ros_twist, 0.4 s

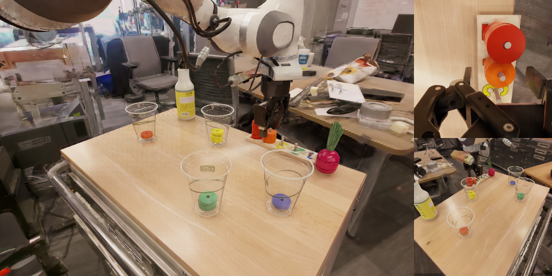R 784 -44 45, 0 1 -100, 100 -2 0, 69. Camera 216 -332 355, 64 61 -47, 68 -73 -2

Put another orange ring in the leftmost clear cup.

twist: {linear: {x: 0.000, y: 0.000, z: 0.001}, angular: {x: 0.00, y: 0.00, z: 0.00}}
gripper: {position: 0.068}
